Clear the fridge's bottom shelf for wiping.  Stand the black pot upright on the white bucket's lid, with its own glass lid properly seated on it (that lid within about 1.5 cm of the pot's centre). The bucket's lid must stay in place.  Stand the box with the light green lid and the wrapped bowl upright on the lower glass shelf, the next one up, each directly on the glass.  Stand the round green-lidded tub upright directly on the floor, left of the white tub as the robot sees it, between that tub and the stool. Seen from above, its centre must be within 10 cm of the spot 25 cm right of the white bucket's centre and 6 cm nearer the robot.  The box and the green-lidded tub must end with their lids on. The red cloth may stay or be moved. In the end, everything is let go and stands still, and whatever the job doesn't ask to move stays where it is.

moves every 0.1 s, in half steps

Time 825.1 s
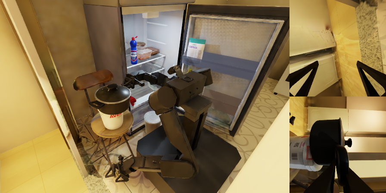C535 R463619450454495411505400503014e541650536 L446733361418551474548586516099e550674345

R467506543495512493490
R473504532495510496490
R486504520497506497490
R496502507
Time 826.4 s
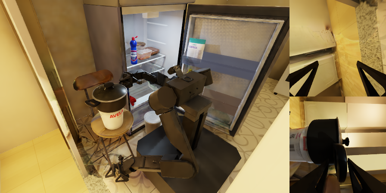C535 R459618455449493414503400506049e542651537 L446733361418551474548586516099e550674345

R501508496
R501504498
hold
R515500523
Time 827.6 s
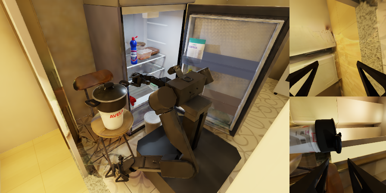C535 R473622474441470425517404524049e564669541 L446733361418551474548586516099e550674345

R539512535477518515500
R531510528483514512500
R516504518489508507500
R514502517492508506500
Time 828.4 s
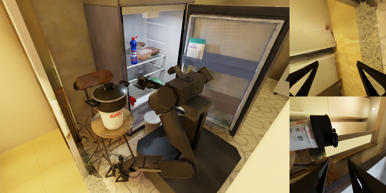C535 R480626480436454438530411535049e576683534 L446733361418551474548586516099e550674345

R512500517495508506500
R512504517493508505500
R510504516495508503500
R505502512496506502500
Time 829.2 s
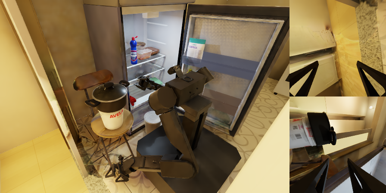C535 R482627482435450443534413536049e580686532 L446733361418551474548586516099e550674345

R501498506
hold
hold
R517514517495514506500
R533526532488528511500
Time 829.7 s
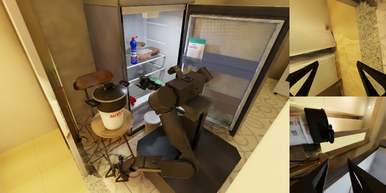C535 R484627485433446449541416535049e583688530 L446733361418551474548586516099e550674345

R544546534485532508500
R541546532488534508500
R540536530492534506500
R537536528493536502500
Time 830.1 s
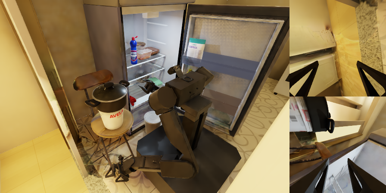C535 R492636492425440472554420527049e596697519 L446733361418551474548586516099e550674345

R534538525496536499500
R532536521495536496500
R527536520497536495500e547526437
R529534519495536493500e544522435
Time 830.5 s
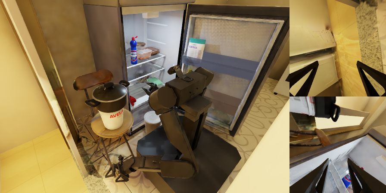C535 R498644497418442494557419512049e607702509 L446733361418551474548586516099e550674345

R525534523494536492500
R525528520495534493500
R523526529495536493500
R523528529494536492500
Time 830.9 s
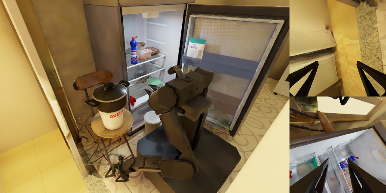C535 R503651503416448518553415498049e615704499 L446733361418551474548586516099e550674345

R522528536493534489500
R521528541493534489500
R522526549495536488500
R520528551492534488500
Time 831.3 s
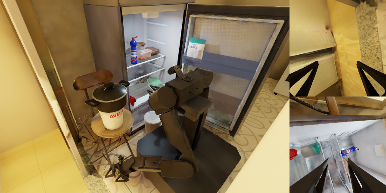C535 R507658511419456538543410489049e619705492 L446733361418551474548586516099e550674345

R522526558492534488500
R519526562490532487500e495506462
R509512539494520492500e490506471
R511510540492520494500
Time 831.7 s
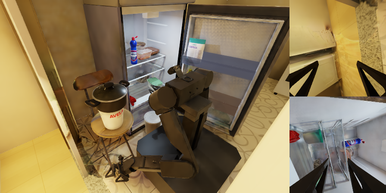C535 R511664523425467558531406485049e620706486 L446733361418551474548586516099e550674345

R515516554493524489500
R512514551495520491500
R509512552492518491500
R509514562492520488500
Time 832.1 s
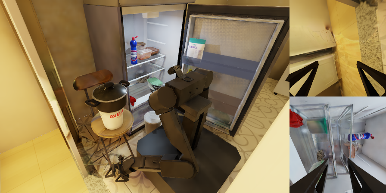C535 R515670534432478570518403486049e619706485 L446733361418551474548586516099e550674345

R510506563492520491500
R508502566492518491500
R506506568489518491500
R508506572489518491500
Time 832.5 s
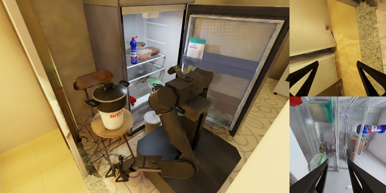C535 R518673547440489580506401491049e616706488 L446733361418551474548586516099e550674345

R505508572488516490500
R505510572488514490500
R504512576488514490500
R499508548491510495500e465502510
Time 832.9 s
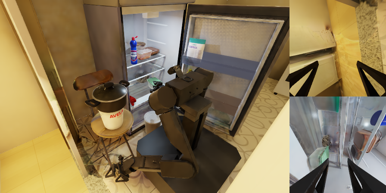C535 R521675560448499586497400498049e611706493 L446733361418551474548586516099e550674345

R499508548490508497500e464500512
R500516557484508492500
R503516578483510489500
R498498556493506496500
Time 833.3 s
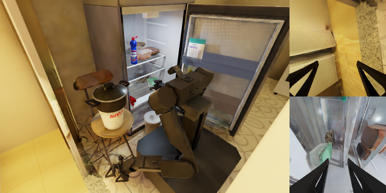C535 R523677571454510588492401506049e606706498 L446733361418551474548586516099e550674345

R501506552488504495500
R501520561482504493500
R508516582481508492500
R501498561490504497500
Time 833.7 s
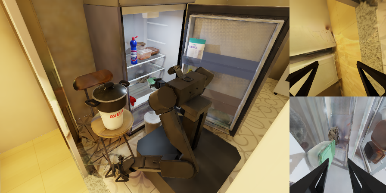C535 R524679582458521588488402517049e601704504 L446733361418551474548586516099e550674345

R504502558488502495500
R502514557482498493500
R506514568484502494500
R504496561490502497500
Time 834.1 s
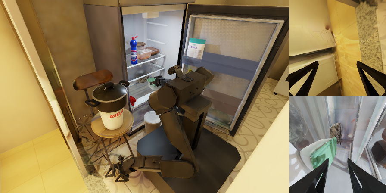C535 R526681591459530586484405526049e599701511 L446733361418551474548586516099e550674345

R499504533491500498500
R498508524493498499500
R497508526491496498500
R500502531491498498500
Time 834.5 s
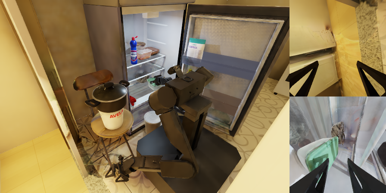C535 R526683596459536584482407531049e598699515 L446733361418551474548586516099e550674345

R500494528
R496498520494500501500
R497506519493498499500
R496500523494498501500
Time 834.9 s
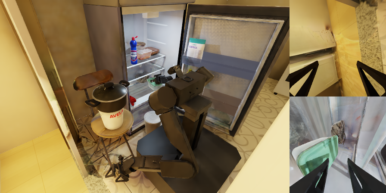C535 R527683600459539582482408534049e597697519 L446733361418551474548586516099e550674345

R499498523496500499500
R496500515
R494500508
R493500505
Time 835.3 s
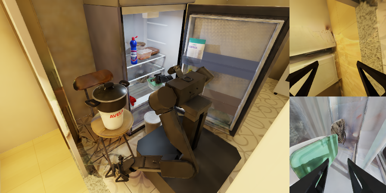C535 R528683602460540582481408535049e597696521 L446733361418551474548586516099e550674345

R495500503
R495498503
R496498505
R497498503
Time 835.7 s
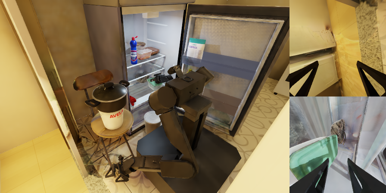C535 R527683603459540582481409536049e596696521 L446733361418551474548586516099e550674345

hold
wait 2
R492516516
R482534532
R484550528
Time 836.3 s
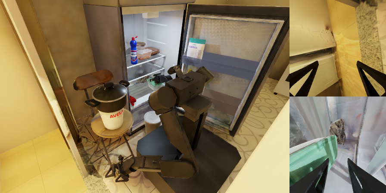C535 R525685607459539582484408535049e596695522 L446733361418551474548586516099e550674345

R489554514497498495500
R492554501
R496556499
R497548495497500495500
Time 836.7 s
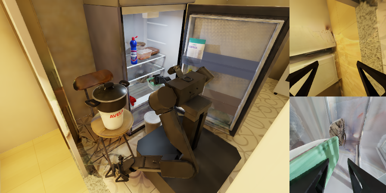C535 R524688610458536583485407533049e596695523 L446733361418551474548586516099e550674345

R500548487494498492500
R517546467492498491500
R532546449492498491500
R544546435492498494500
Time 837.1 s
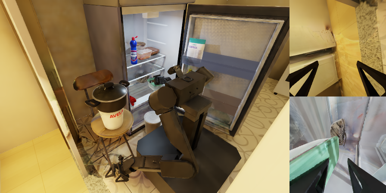C535 R525688608457536583484407532049e598696521 L446733361418551474548586516099e550674345

R548546433492500494500
R551546436492502494500
R549546434492500494500
R545546439491500492500
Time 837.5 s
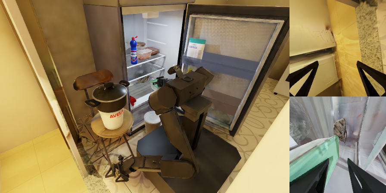C535 R533688597457535583485406532048e605700513 L446733361418551474548586516099e550674345

R539546447491500492500
R535546454491500492500
R524546465491500492500
R523546469491500492500
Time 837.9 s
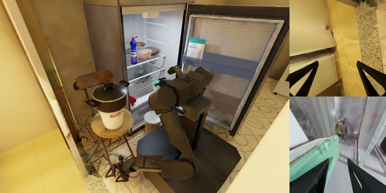C535 R537688592457535583485406531048e609702508 L446733361418551474548586516099e550674345

R521546471489500494500
R524546468489500494500
R521546471491500492500
R519546471491500492500
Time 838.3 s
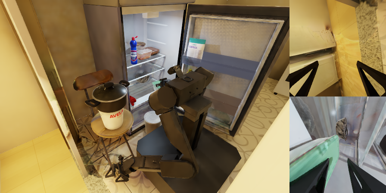C535 R540688589457535583485406531048e611703506 L446733361418551474548586516099e550674345

R519546471491500492500
R521546471489500491500
R518546476488500493500
R514546480489500494500
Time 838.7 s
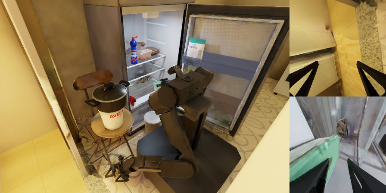C535 R541688587457535583485406532048e612703504 L446733361418551474548586516099e550674345

R511546483491500492500
R511546483491500492500
R510546485491500492500
R510546485491500492500
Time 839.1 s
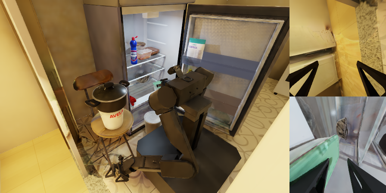C535 R541688587457535583485406531048e613703504 L446733361418551474548586516099e550674345

R510546485489500491500
R510546485489500491500
R510546485491500492500
R509546486491500492500
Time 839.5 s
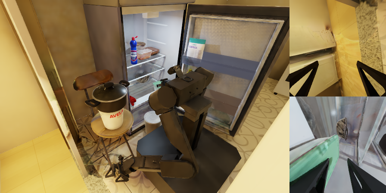C535 R541688587457535583485406531048e613703504 L446733361418551474548586516099e550674345

R509546486489500491500
R509546486489500491500
R509546486491500492500
R509546486491500492500
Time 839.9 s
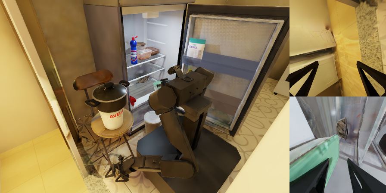C535 R541688587457535583485406531048e613703504 L446733361418551474548586516099e550674345

R509546486489500491500
R509546486489500491500
R509546486491500492500
R515546479491500492500
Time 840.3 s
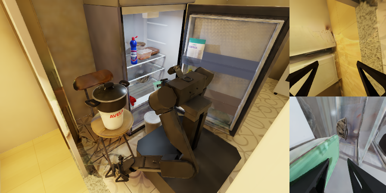C535 R541688587457535583485406531048e613703504 L446733361418551474548586516099e550674345

R521546471489500491500
R520546473489500491500
R515546479489500494500
R505526491493500496500
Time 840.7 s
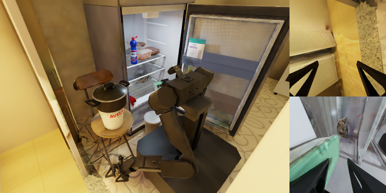C535 R543688585457535583485406531048e614703502 L446733361418551474548586516099e550674345

R500508500497500497500
R495488503498500499500
R489468507
R486452507
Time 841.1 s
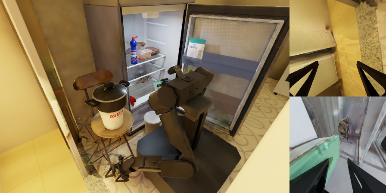C535 R542687586458539582482408535049e612703505 L446733361418551474548586516099e550674345

R482436509505500504500
R470450511508502506500
R463476511506502505500
R459502505502502501500
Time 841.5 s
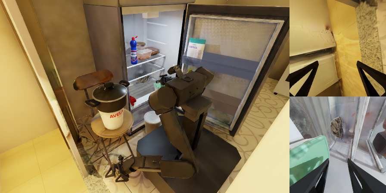C535 R539678590459534585485406530049e606701510 L446733361418551474548586516099e550674345

R457514501
R463510498
R470504499500500500500
R473502498
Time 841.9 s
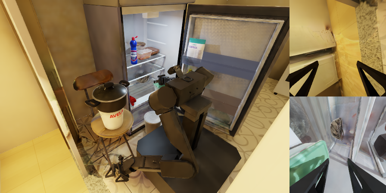C535 R535679592460534585485406531049e603701511 L446733361418551474548586516099e550674345

R471504497502500501500
R473504498
R470508496
R477504494
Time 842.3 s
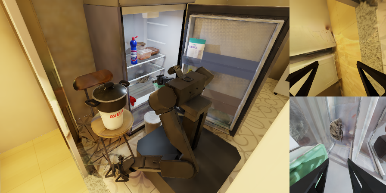C535 R532680593461533586486406530049e601701512 L446733361418551474548586516099e550674345

R482502493
R486502491
R486502491
R488502490
R488502490
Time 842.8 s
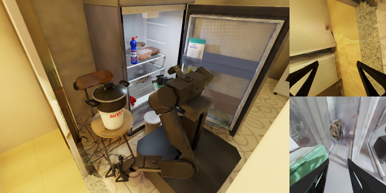C535 R531680593461533586486406530049e600701512 L446733361418551474548586516099e550674345

R489502494
R495500496
hold
R470508499502504501460
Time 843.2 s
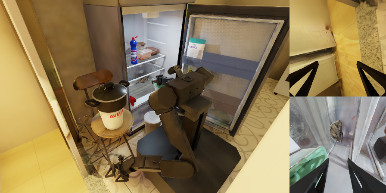C535 R530679592461532587486405529042e598701512 L446733361418551474548586516099e550674345

R442516498504508501460
R415530492502506501464
R443526494500504500485
R451532493500504500500
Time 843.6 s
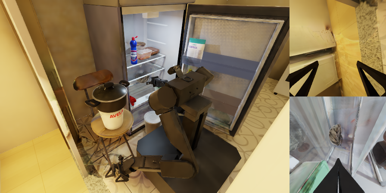C535 R519682592466528590489404526000e589701509 L446733361418551474548586516099e550674345

R448530493503510500500
R429540482500508500500
R422540490500506503500
R429542504502506501500
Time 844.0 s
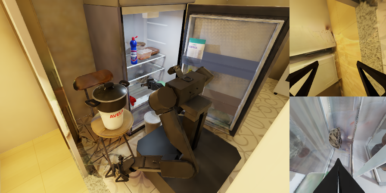C535 R507687591471524593494403523000e581701507 L446733361418551474548586516099e550674345

R454536509e481486520
R459534521498500496500e488482537
R463526545505500497500
R481526576505500497500
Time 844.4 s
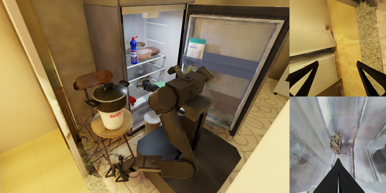C535 R496690595471522593496402521000e575697512 L446733361418551474548586516099e550674345

R492524582502498494500
R507524573502500494500
R514518574500498497500e514470558
R519516578498494499500e518468559
